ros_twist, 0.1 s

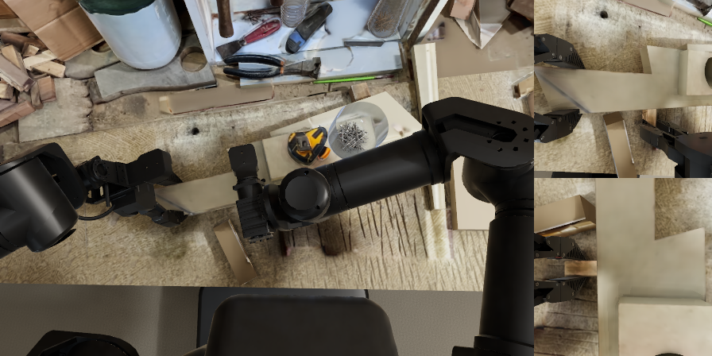R 256 42 20, 0 0 -100, 25 -97 0, 26. L 303 229 63, 8 -34 -94, -97 -24 1, 62. Camera 152 7 854, 25 4 -97, 2 -100 -4

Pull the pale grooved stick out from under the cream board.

right_twist: {linear: {x: 0.000, y: 0.000, z: 0.000}, angular: {x: 0.00, y: 0.00, z: 0.00}}
right_gripper: {position: 0.000}
left_twist: {linear: {x: 0.003, y: 0.002, z: 0.012}, angular: {x: 0.00, y: 0.00, z: 0.00}}
left_gripper: {position: 0.021}
